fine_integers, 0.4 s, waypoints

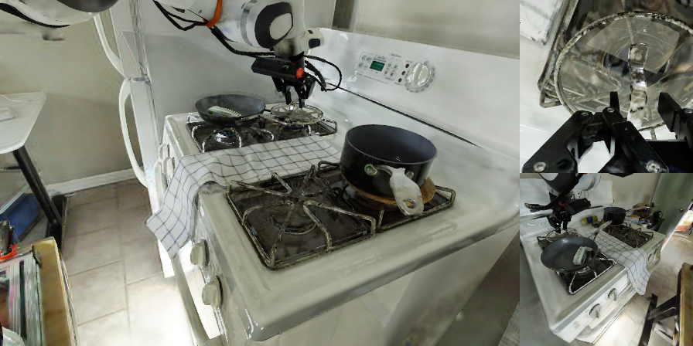R 816 233 84, 34 10 -93, -27 96 1, 45. Camera 224 -375 348, 52 67 -53, 81 -59 4
81646,23255,8394,-3831,27551,786,4477

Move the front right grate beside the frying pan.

81879,22774,11758,-3909,27452,732,4493
